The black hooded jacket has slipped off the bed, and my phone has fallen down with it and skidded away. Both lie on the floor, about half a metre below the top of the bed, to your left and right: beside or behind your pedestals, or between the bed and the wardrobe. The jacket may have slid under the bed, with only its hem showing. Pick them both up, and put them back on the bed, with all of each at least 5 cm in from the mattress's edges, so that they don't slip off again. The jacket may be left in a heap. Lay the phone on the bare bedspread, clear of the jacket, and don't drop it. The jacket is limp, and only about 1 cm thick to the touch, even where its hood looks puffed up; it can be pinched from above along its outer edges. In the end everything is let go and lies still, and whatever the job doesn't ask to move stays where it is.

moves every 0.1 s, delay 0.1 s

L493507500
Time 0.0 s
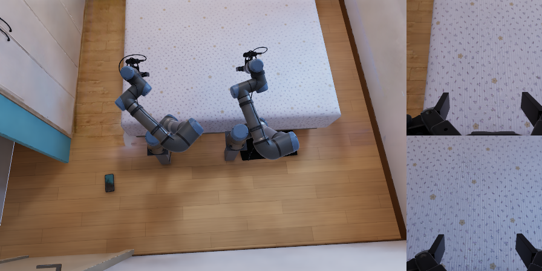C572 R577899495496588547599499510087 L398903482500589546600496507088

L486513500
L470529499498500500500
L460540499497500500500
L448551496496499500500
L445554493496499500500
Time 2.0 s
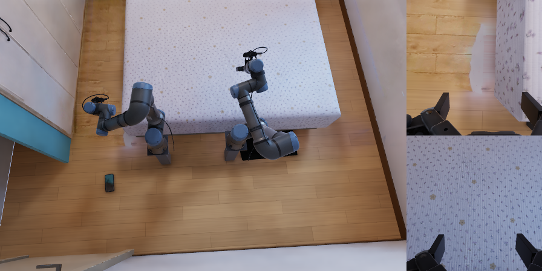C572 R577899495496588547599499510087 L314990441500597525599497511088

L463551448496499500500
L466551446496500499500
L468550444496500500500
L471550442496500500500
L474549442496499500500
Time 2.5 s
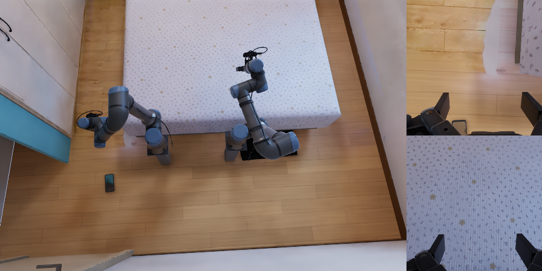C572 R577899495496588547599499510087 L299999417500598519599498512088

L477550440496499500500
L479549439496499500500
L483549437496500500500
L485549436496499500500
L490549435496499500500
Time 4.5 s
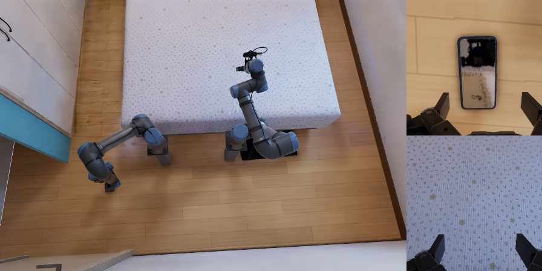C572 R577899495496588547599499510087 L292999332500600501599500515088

hold
hold
L499513499499500500500
L498525499
L496541499499499500500
L496549499
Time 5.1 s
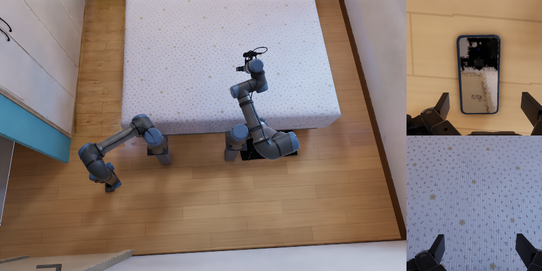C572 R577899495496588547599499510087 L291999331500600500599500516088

L497546499
L499537500
L499519501
L500508501
hold
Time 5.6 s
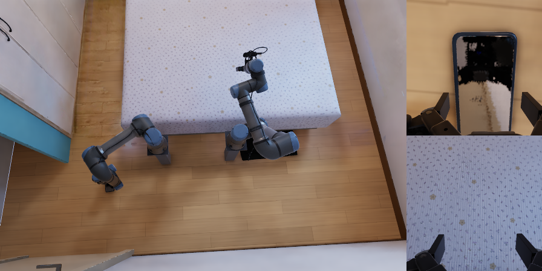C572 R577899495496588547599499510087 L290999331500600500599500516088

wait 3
L499504500
L500509500
L500512500
L501511501
L500510500
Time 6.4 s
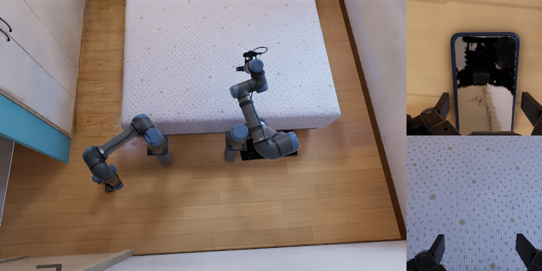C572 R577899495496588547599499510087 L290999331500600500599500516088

L500510501
L501507501
L501503501
L501501501500500499460
L501501501500500499460
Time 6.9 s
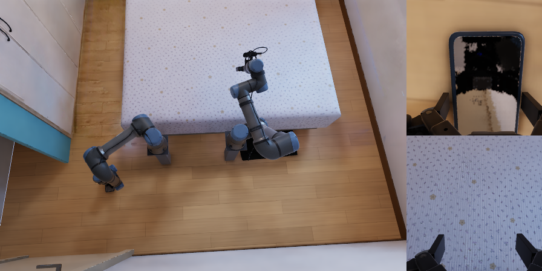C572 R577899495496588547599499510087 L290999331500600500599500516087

L500500501500500500460
L500500500501500500460
L500500500501500500460
L500500500500500500460
hold
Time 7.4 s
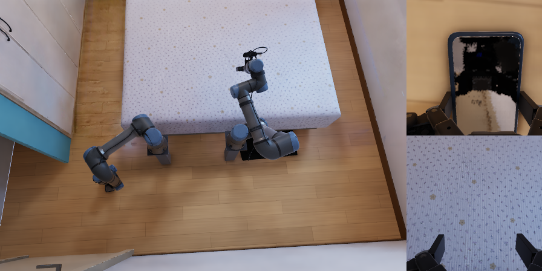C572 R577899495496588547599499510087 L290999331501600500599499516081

hold
hold
hold
L500490500
L500480500
L497456503
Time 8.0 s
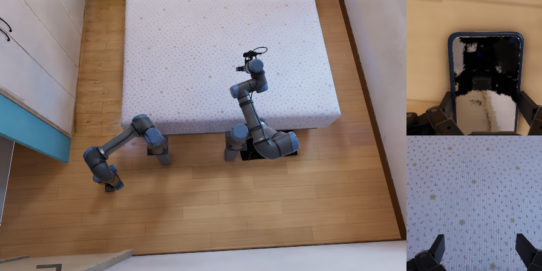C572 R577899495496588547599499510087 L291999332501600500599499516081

L494440506
L489427519
L486425528
L484424536
L485425536
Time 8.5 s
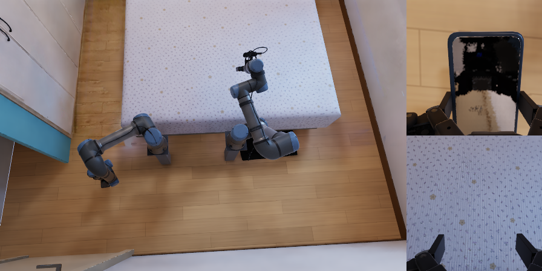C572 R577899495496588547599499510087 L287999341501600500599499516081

L486426538
L487425539
L488425539
L489425539
L490425540
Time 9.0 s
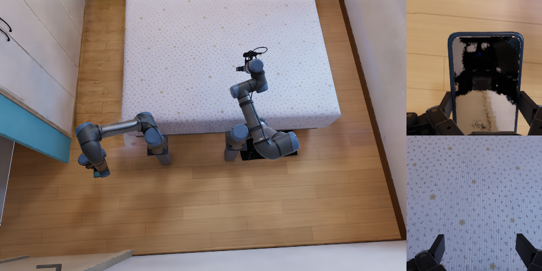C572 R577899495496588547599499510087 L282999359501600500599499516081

L491425540
L493425540
L494426540
L495425541
L496425541
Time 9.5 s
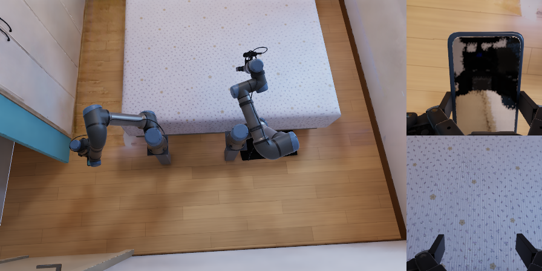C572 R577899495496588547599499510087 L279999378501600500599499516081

L499426542
L500427543
L503430547
L505431550
L512438555
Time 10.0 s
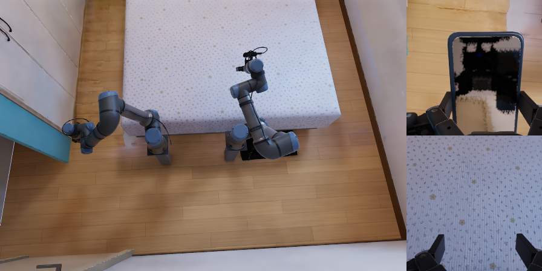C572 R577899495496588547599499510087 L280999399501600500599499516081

L515441558
L522450563
L525455566
L531465568
L535470569
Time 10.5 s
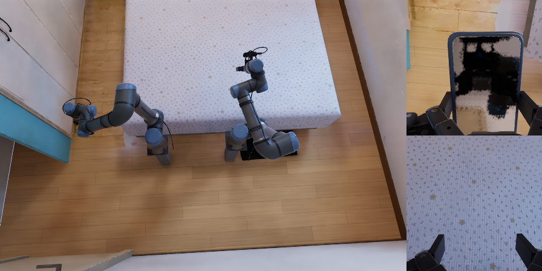C572 R577899495496588547599499510087 L291981427501600500599499516081

L541480568
L546487568
L551494564
L555496562
L561499556
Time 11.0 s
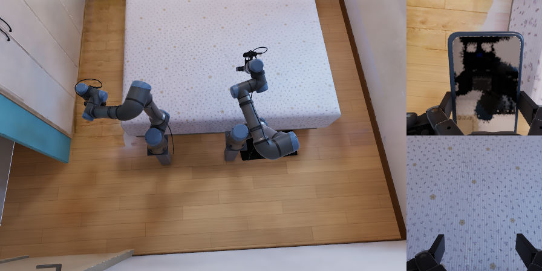C572 R577899495496588547599499510087 L312975458501600499599499516081

L564500553
L569500547
L571500544
L574500537
L575500534
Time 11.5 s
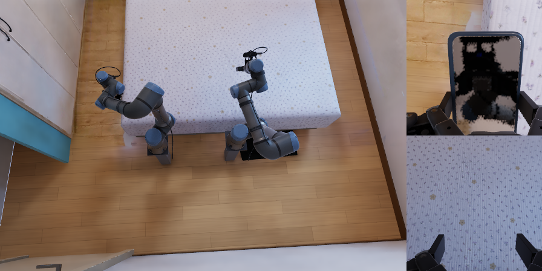C572 R577899495496588547599499510087 L343976480501600499599500516081

L578500527
L579501524
L577512516
L574522512
L550539506
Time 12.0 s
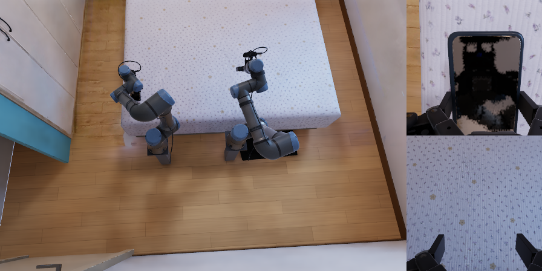C572 R577899495496588547599499510087 L379980489500600499599500516081

L527549504
L506545501
L503532500
L500518500
L501515500
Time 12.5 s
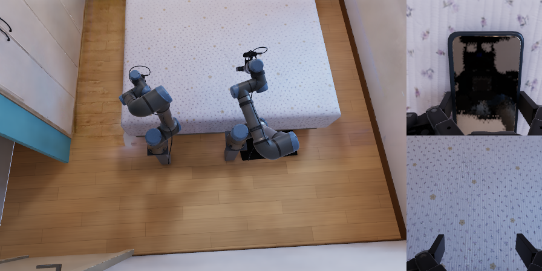C572 R577899495496588547599499510087 L385997490500600499599500516081

L500508500
L500504500
hold
hold
L500499501501500500514
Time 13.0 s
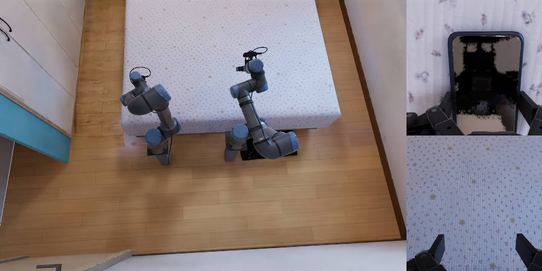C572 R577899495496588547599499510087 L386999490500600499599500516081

L500499500501500500507
L500499500500500500507
hold
L500489501
L500479501
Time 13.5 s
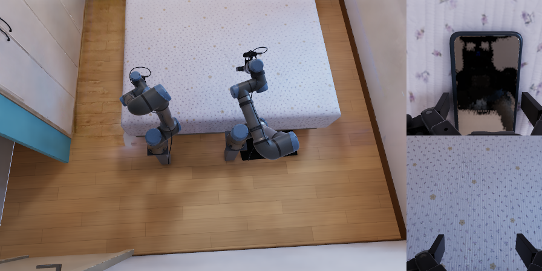C572 R577899495496588547599499510087 L386998490500600499599500516087

L499456500
L499443499
L496429493
L494427487
L491431480
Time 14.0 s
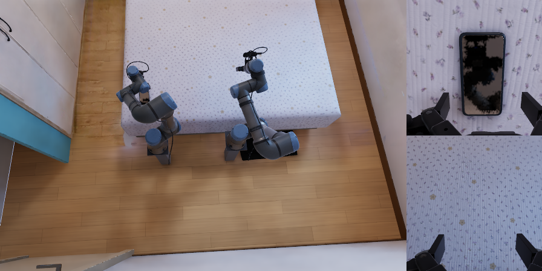C572 R577899495496588547599499510087 L385973488500600499599500516087

L490437477
L491455480
L493467485
L496486493
L498493497
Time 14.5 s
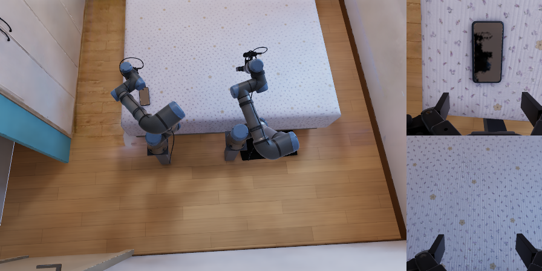C572 R577899495496588547599499510087 L381953480500600499599500516087

hold
hold
R508505502
R516510503
R537522505
R550530506501499500500
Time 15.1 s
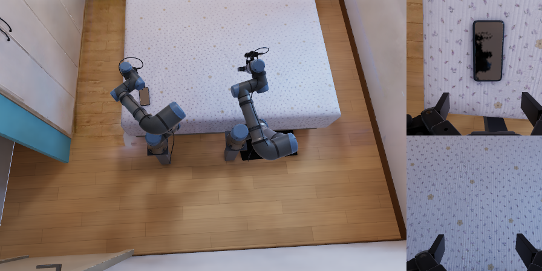C572 R582902496496588547599499511087 L381953480500600499599500516087

R565538505
R568540502502499500500
R572541496
R572541492501499501500
R571540486
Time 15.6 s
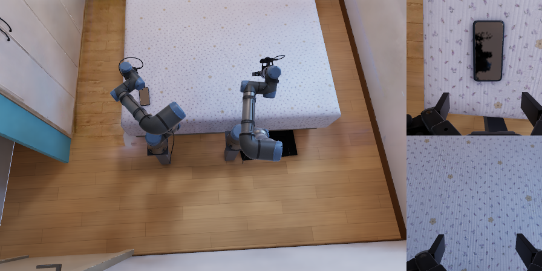C572 R614919497495587549599499512087 L381953480500600499599500516087

R571540483501499501500
R569539478502499500500
R569539474
R566538469501499500500
R565538466501499501500
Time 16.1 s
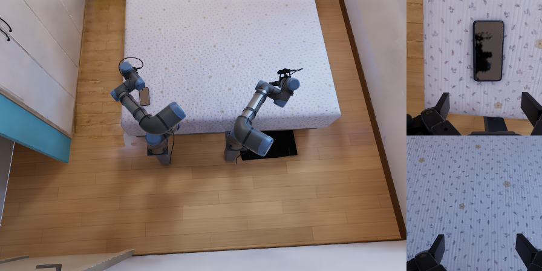C572 R645937487494586551599499513087 L381953480500600499599500516087

R562537461
R561536458502499500500
R558535454
R557536452502499500500
R553535448
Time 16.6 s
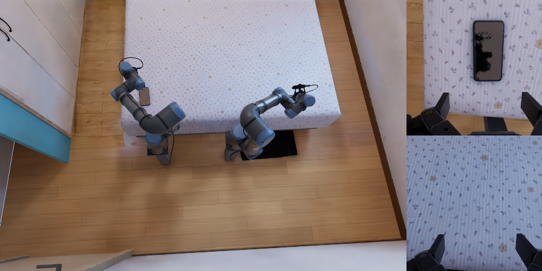C572 R673954467493585552599499515087 L381953480500600499599500516087

R550535445502499501500
R546534441
R543535438
R536536435501499500500
R531536433502499500500
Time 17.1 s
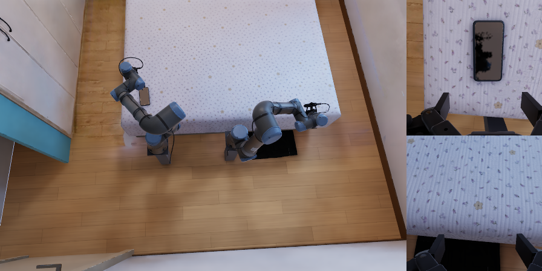C572 R694970440491584554599500516087 L381953480500600499599500516087

R527539433
R526541433502499501500
R522545434
R521546435
R517550437502500500500
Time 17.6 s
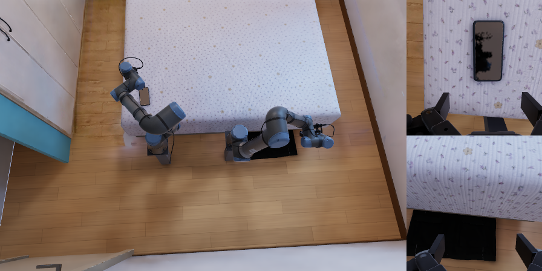C572 R705989410490582556598500518087 L381953480500600499599500516087

R516552438502499501500
R513555440504498501500
R513557442504497500500
R510561444507496500500
R509562446509494500500
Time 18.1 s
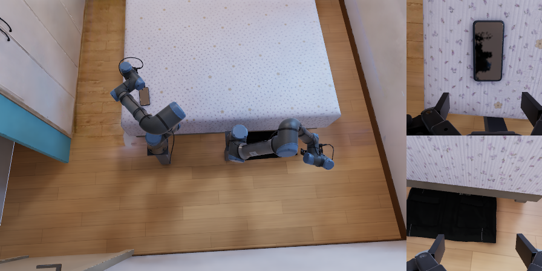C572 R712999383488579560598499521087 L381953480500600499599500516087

R508564449511493500500
R507566452511494500500
R505569455511494500500
R504570457510494500500
R504572460510494500500
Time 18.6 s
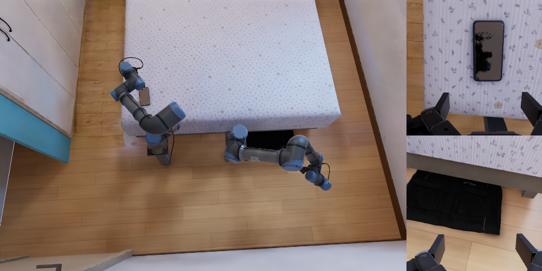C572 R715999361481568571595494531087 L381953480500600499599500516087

R504573463510494500500
R503575466510494500500
R503576467510494500500
R501571471509495500500
R501564473508495500500
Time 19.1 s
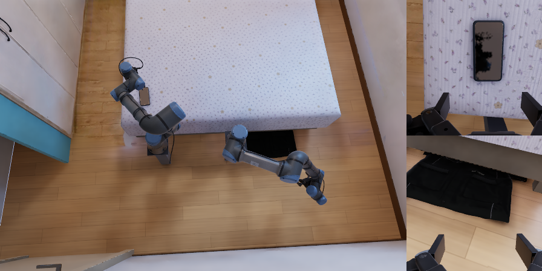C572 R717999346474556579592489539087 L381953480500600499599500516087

R500545481506496500500
R500531487504497500500
R499514495
R499506498
hold
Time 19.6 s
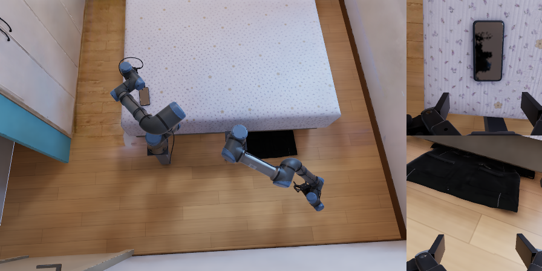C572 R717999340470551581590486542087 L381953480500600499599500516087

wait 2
R502504511496503500500
R504507522492505500500
R511511545484508499500
R516514560478510498500
R517518574474513498500
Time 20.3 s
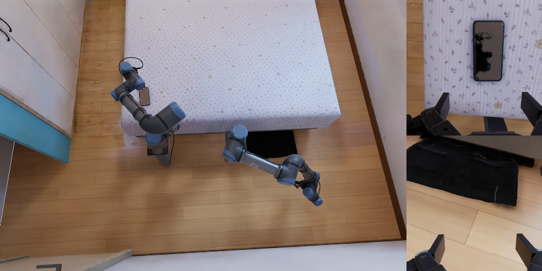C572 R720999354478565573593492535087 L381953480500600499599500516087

R518519576473514497500
R519520578472514497500
R519519578472514498500
R518518575473514498500
R516517571475513498500
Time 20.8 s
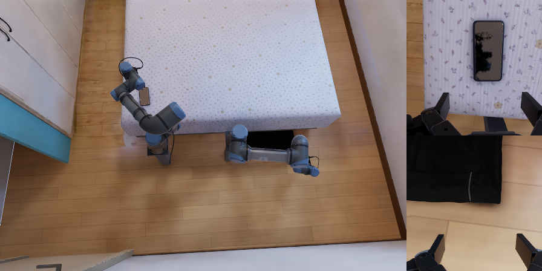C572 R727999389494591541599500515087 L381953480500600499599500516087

R513513554481510498500
R510509538487507499500
R503506517494503500500
R501503508
hold
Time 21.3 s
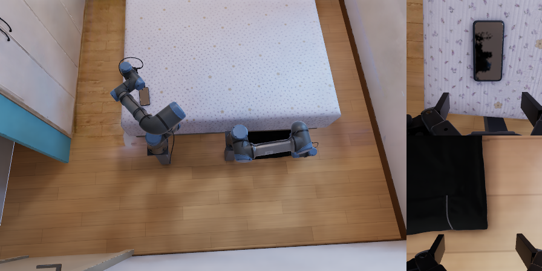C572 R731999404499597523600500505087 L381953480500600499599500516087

hold
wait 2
R500507508500499500478
R501513516501498500478
R503524529501496500478
R505531535501495500493
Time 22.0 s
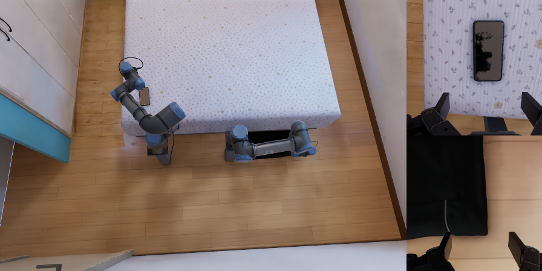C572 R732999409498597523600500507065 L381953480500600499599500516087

R503531531501495500500
R502526521501497500500
R500520511
R501518509
R500516505
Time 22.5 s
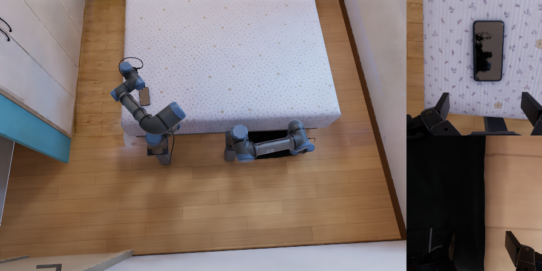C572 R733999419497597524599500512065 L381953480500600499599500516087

R500516504
R499510501500500500460
R499504501500500500460
R500499500500500500460
R501499501500500500460
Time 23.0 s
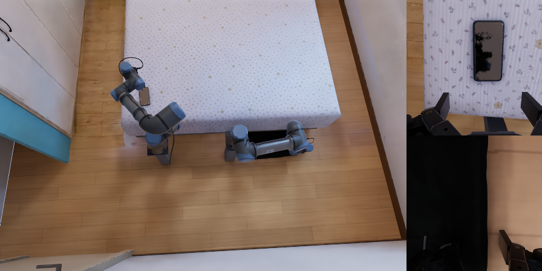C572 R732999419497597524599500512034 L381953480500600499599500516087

R501499500500500500465
R501499500500500500475
R501499500500500500485
R501499500500500500490
R501499500500500500490
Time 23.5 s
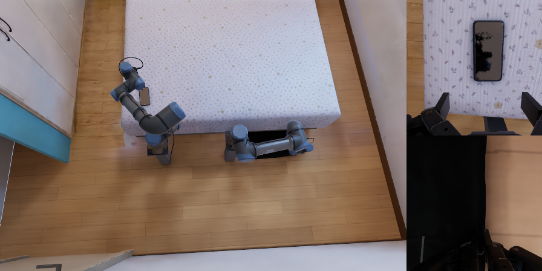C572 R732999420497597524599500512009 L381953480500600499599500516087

R501499500500500500490
R500497490500501500490
R499495481499503500490
R496490462498506499490
R495487451497507499490
R494486442496508499490
